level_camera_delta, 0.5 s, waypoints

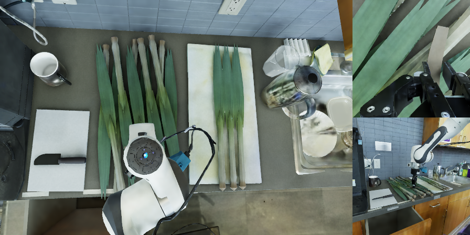R 5 808 9, -1 100 0, -65 -1 -76, 25. Camera 998, 14 97 18, 99 -14 0

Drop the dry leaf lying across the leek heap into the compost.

R457462449500486500475
